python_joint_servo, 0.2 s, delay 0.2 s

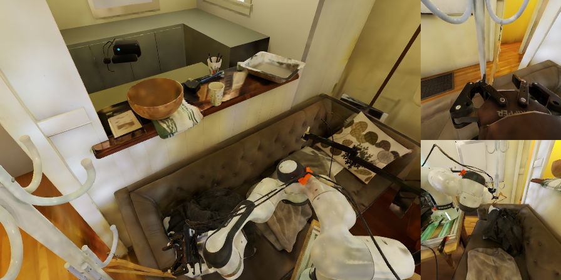R joints -56 99 65 -141 -1 226 79, 545 266 100, 66 64 -39, 70 -72 0, 76. Camera 222 404 1045, 41 -60 -69, -82 -57 0
arm.servo_j([-0.979, 1.725, 1.128, -2.464, -0.019, 3.938, 1.378])
arm.gripper.move(0.076)

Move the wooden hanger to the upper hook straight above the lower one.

arm.servo_j([-0.898, 1.753, 1.135, -2.356, -0.028, 3.916, 1.391])
